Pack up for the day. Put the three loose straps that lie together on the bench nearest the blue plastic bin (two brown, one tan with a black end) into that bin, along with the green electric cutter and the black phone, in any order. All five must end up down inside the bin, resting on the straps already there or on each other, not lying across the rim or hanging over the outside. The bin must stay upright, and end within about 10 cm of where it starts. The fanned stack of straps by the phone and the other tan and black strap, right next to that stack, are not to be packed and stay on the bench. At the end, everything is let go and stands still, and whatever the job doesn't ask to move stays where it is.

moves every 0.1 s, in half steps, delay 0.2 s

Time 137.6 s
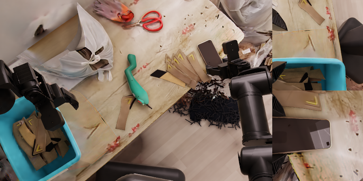C577 R591772347482587546593499536073e587677245 L448721288521596481416507445067e383648236

R500452504500500500485e531500482 L611508581495474486514
R502434504 L611508579495474486510
R496452508 L612508575491476485514
R498482506 L610510573489476487510e584530565
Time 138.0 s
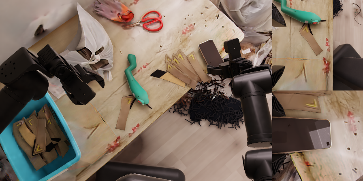C577 R591767346483588545593500536073e590677243 L467723302532593482428512431080e397665245

L610516563475484488509e599514582
L607518551461492488505
L570528532472498492500
L529538518488500497500
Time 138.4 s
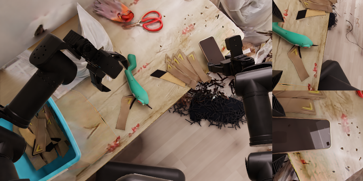C577 R590763347483587546593500536073e591677242 L489726315544586474440506421092e414672257

L506526506
L504508500e503492510
L504496502e496492508
hold
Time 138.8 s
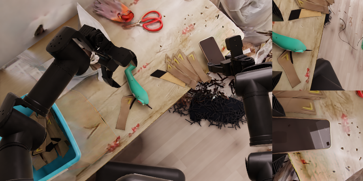C577 R590763346483587546593500536073e592677242 L496732318546582466440500420094e426672265

L502496502
hold
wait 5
R476486493500496500490
R453470487500492500490
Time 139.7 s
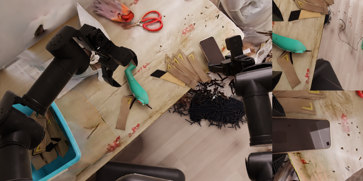C577 R590763346482587546593500536073e592677241 L496732318546582466440500420094e425671265

R415450479502484500490
R394436470502480500490
R380438457502478502490
R381444449502476500490
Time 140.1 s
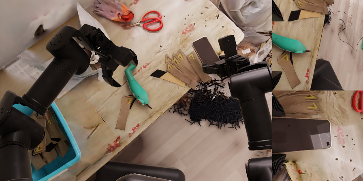C577 R576754342479587544590500544073e592680237 L496732318546582466440500420094e425671265

R384460435500476500490
R382468429500474500490
R387480419500474500490
R389486415500474500490
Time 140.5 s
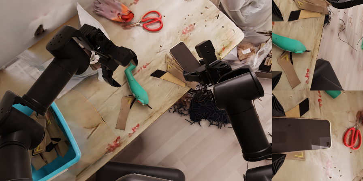C577 R553744330471587540581500558073e592683231 L496732318546582466440500420094e425671265

R393492411500474500490
R393490411500474500490
R393490417500476500490
R388488425500476500490
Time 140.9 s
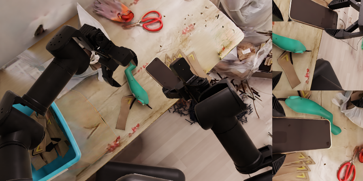C577 R531742313464587534569500572073e589686226 L496732318546582466440500420094e425671265

R416492463500486500490
R446496499502494500490
R481500515
R494502504
